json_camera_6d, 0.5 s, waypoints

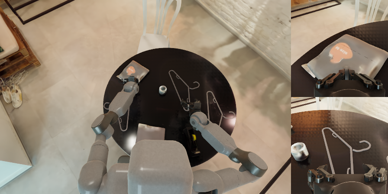R 316 16 1406, 0 -39 92, 100 -3 -1, 88. L -104 -160 1565, -4 -39 92, 100 -4 2, 10. Camera 1389, -1 -43 -90
{"right": {"position": [0.316, 0.016, 1.406], "rotation": [-0.028, -0.918, -0.395, 1.000, -0.028, -0.007], "gripper": 0.088}, "left": {"position": [-0.104, -0.160, 1.565], "rotation": [-0.030, -0.918, -0.396, 0.999, -0.043, 0.025], "gripper": 0.010}}

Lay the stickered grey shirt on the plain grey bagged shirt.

{"right": {"position": [0.316, 0.016, 1.406], "rotation": [-0.028, -0.918, -0.396, 1.000, -0.028, -0.006], "gripper": 0.089}, "left": {"position": [-0.087, -0.197, 1.390], "rotation": [-0.037, -0.903, -0.427, 0.999, -0.048, 0.014], "gripper": 0.000}}
